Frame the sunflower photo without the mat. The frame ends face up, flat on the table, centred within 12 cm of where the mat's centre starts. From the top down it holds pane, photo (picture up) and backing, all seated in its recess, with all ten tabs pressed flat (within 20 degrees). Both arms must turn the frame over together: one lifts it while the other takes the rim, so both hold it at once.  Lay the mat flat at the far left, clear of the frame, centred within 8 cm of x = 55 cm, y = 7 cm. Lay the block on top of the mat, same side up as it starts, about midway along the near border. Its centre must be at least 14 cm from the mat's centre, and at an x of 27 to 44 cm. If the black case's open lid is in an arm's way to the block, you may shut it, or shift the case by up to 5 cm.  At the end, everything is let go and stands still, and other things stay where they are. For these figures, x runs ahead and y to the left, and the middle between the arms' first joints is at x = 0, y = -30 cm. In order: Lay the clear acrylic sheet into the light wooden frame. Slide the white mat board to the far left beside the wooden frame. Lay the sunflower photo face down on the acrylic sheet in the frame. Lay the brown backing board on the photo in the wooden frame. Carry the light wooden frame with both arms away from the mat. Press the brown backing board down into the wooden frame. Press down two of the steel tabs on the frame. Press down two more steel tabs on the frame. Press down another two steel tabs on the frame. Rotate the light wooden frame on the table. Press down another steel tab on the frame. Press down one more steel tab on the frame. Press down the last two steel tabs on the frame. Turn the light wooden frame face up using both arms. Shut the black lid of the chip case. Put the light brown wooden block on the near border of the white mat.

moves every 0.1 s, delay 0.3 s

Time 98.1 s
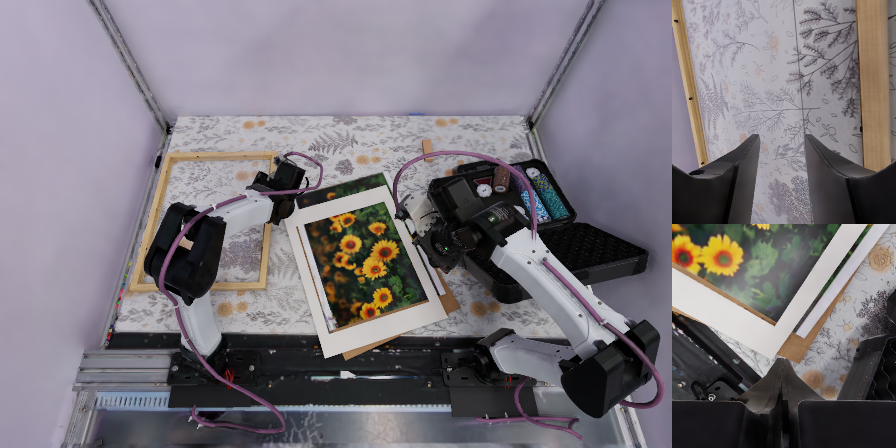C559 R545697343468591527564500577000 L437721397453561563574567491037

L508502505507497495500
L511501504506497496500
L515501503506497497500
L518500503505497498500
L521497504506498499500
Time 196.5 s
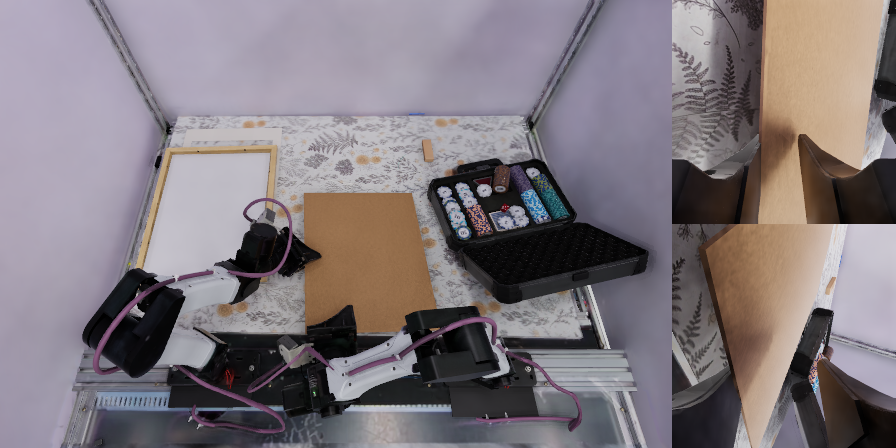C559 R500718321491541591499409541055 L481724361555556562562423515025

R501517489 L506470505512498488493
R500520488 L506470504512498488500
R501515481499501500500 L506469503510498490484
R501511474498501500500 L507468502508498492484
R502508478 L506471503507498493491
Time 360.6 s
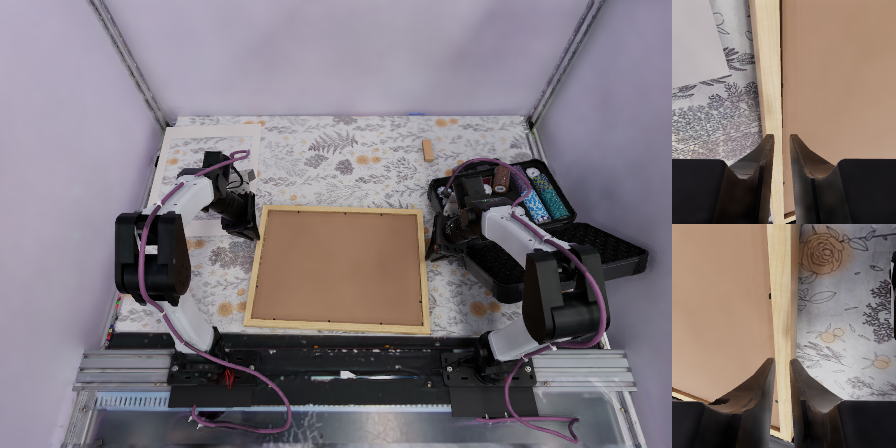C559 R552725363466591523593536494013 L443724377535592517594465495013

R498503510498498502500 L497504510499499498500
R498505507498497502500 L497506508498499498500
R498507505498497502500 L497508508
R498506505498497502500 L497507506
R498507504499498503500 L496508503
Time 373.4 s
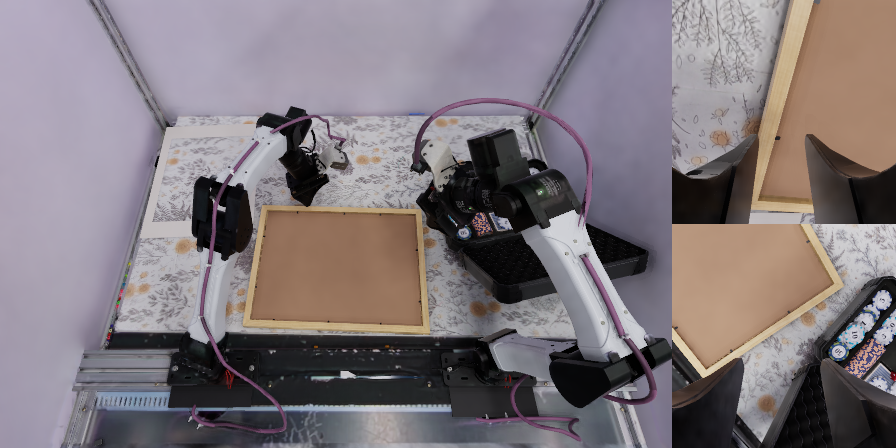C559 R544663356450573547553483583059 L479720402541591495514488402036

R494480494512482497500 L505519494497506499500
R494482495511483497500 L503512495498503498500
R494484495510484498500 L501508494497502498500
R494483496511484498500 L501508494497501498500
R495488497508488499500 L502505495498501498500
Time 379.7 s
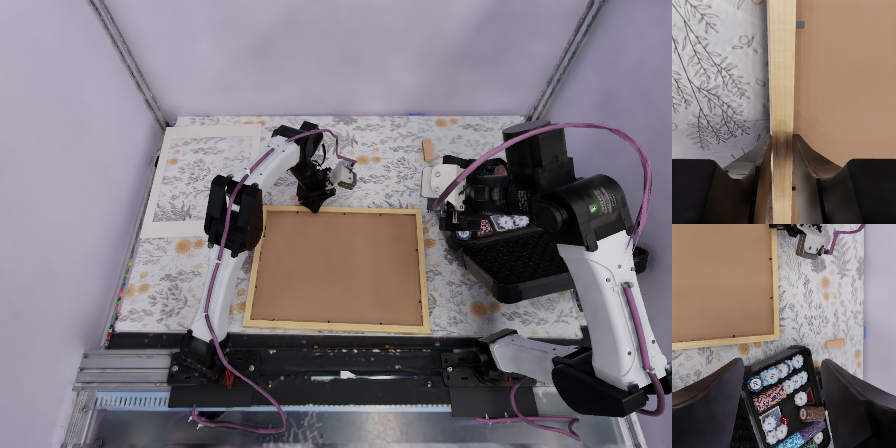C559 R540644349432561542506448585059 L483732401542590488496489401016

L503442513526502499490
L506426520531503497490
L509432522528504496490
L509428526530504496490
L508445525524504496490
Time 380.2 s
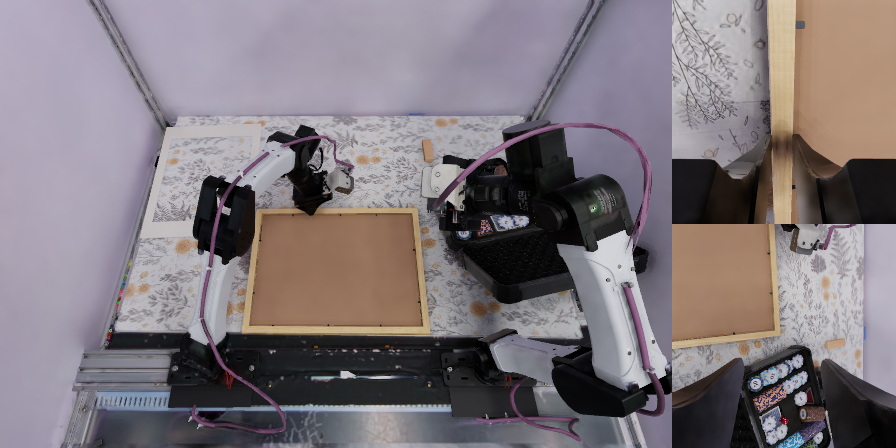C559 R540644349432561542506448585059 L480727398539592498499498400016

L508457521519504496490
L509463520517504496490
L508466519515504496490
L508466519515504496490
L509466519515504496490
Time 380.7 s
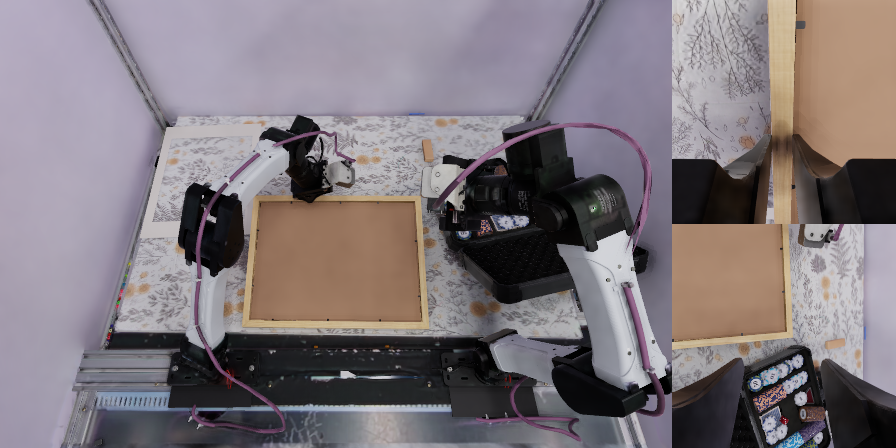C559 R540644349432561542506448585059 L480718400538592510499511401016

L508467518515504496490
L508471516513504496490
L507479513509503496490
L505490508504502497490
L504499503
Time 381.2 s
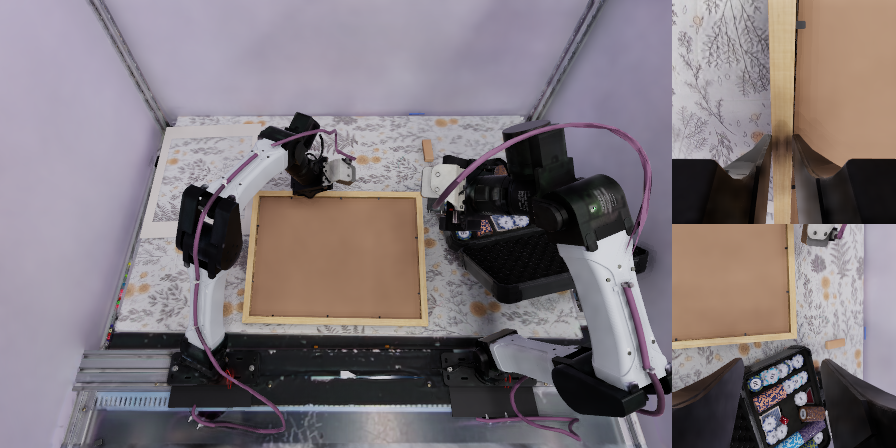C559 R540644349432561542506448585059 L481712403540590518497521402016

L502503500
L502505498
L502505498
L502505498
L501505498
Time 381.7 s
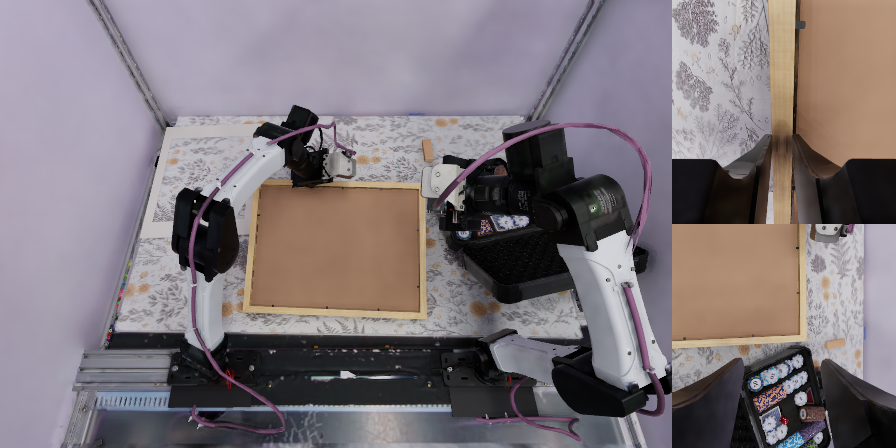C559 R540644349432561542506448585059 L482708405542588523496527404016

L501506498
L501506497
L501506497
L501506497
L501506497
L500506497
L500505497
L499504497
L499503497
L499502497
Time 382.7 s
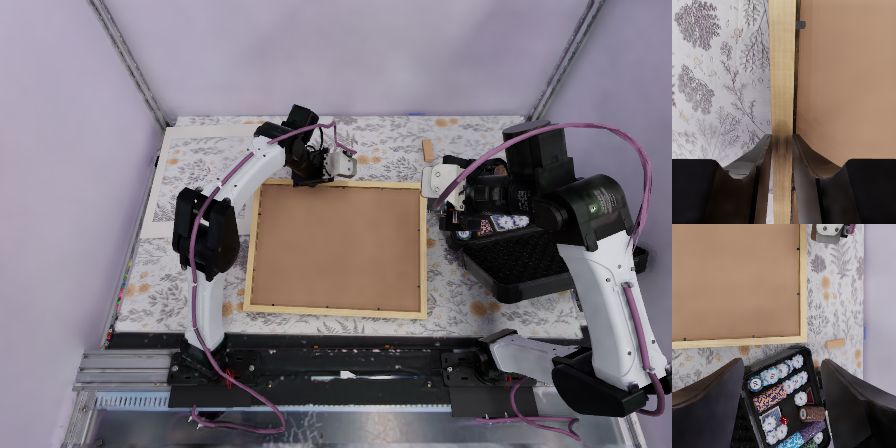C559 R540644349432561542506448585059 L483708406543588522495526404016

L499502497
L499502497
L499489501504499500490
L499476505509499500490
L499463508514499500490
L499450512518499500490
L499435515525498499490
L500422518530498499490
L500429517528498499490
L499429518529498500490
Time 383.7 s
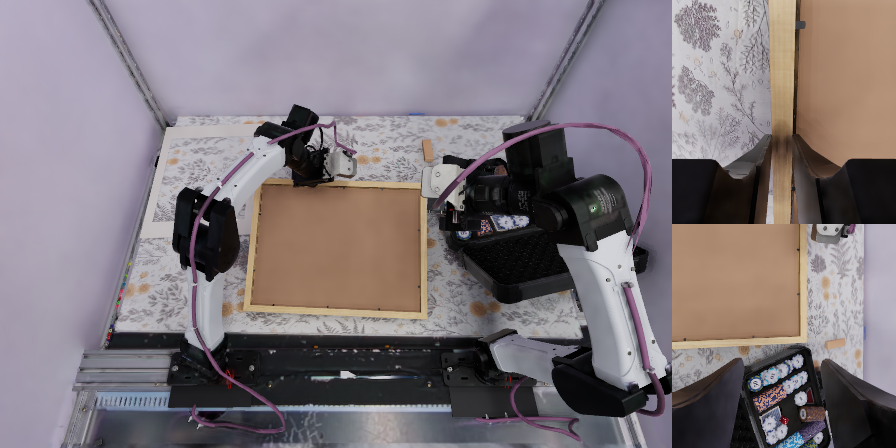C559 R540644349432561542506448585059 L483706406543587524496528404016

L498432518529498501490
L498432520531498501490
L498427522535498501490
L497421526538497501490
L495420527540496501490
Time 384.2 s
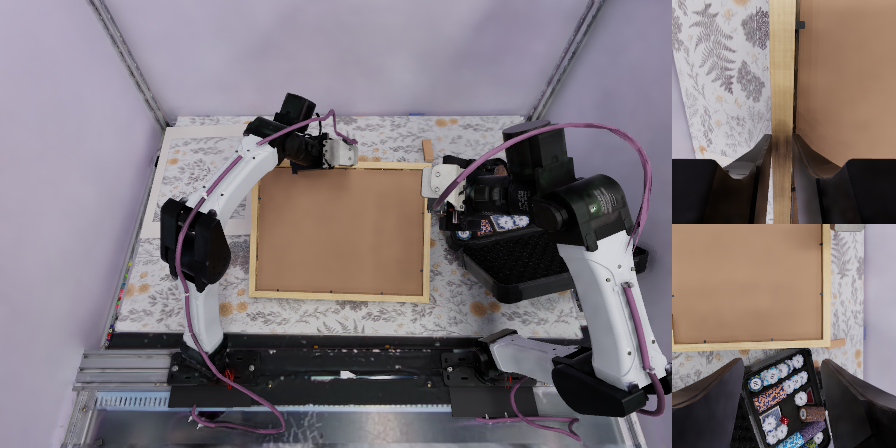C559 R540644349432561542506448585059 L484691409545580540496546411016

L496424530539495501490
L496430531538495501490
L496432532538495501490
L496431533538494500490
L495430529539494500490
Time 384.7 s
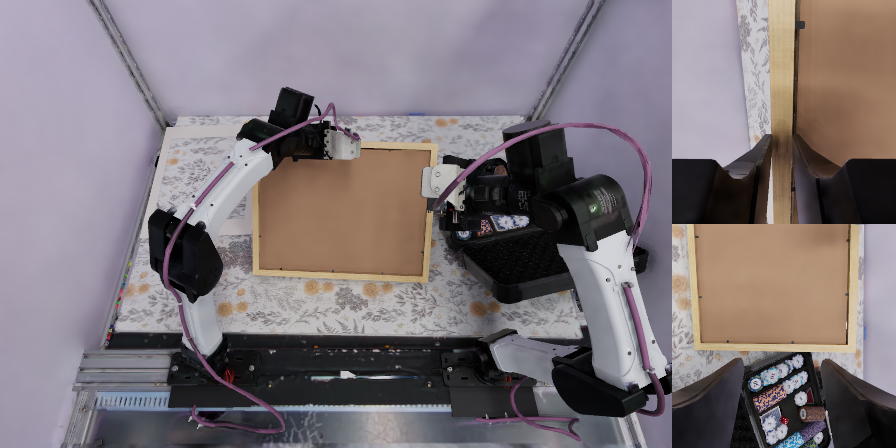C559 R540644349432561542506448585059 L486677414547567557496566425016

L493432525536493500490
L492431521536492500490
L491430518536492500490
L491428517538492500490
L490427501542492499490
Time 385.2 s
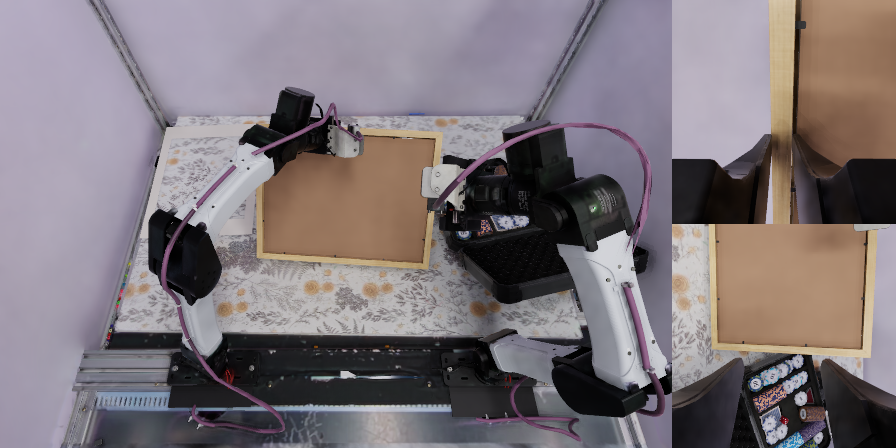C559 R540644349432561542506448585059 L488673419548557566496577437016

L488426489544491499490
L487428489540491499490
L488431490535491498490
L489439491532491499490
L485446488530490498490
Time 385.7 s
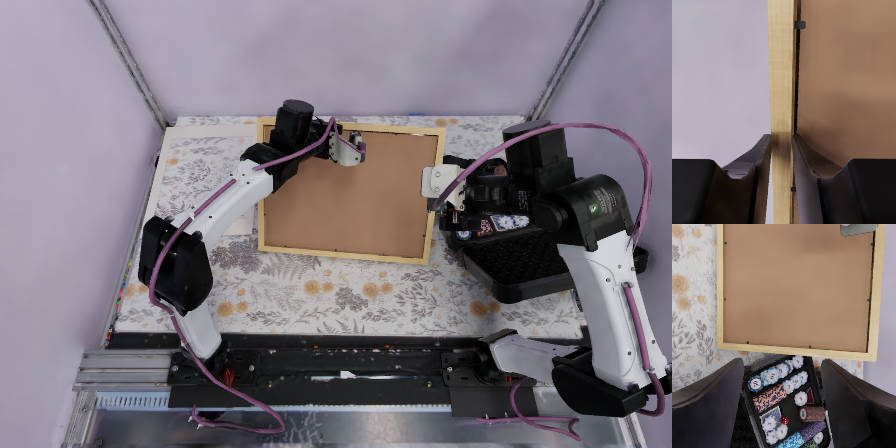C559 R540644349432561542506448585059 L489668416549541577495589455016

L483448485528490498490
L484451489525490498490
L485454491523491499490
L485456492522491499490
L485457491521491499490
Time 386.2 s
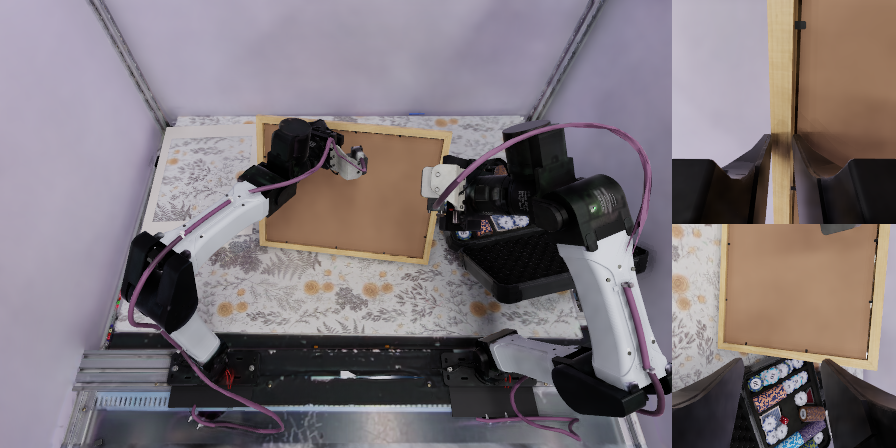C559 R540644349432561542506448585059 L490664412550529582496595469016

L485458489521491499490
L486459489520491499490
L486461489520491499490
L486462491519491499490
L486463493518492499490
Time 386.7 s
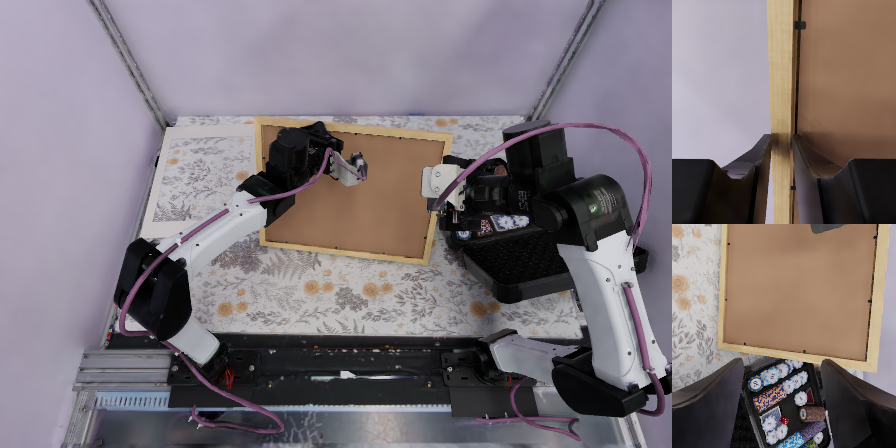C559 R540644349432561542506448585059 L489662409549523584497597475016

L487464495517492499490
L487465496516492499490
L487465496515492499490
L486465496515492499490
L487466497514492499490
